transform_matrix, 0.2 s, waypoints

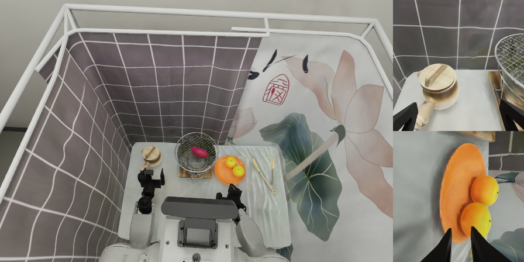R 423 -200 66, 84 9 -53, 54 -7 84, 21. L 442 243 227, 94 0 -34, 0 -100 0, 89. Camera 46 9 1389, 49 1 -87, 5 -100 2
right matrix: -0.041 0.535 0.844 0.423 0.993 -0.068 0.091 -0.200 0.107 0.842 -0.529 0.066; gripper: 0.021
left matrix: 0.341 0.001 0.940 0.442 0.001 -1.000 0.000 0.243 0.940 0.000 -0.341 0.227; gripper: 0.089

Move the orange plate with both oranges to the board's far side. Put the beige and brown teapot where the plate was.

right matrix: -0.096 0.494 0.864 0.405 0.995 0.029 0.093 -0.206 0.021 0.869 -0.494 0.055; gripper: 0.022
left matrix: 0.341 0.000 0.940 0.442 0.001 -1.000 0.000 0.245 0.940 0.001 -0.341 0.225
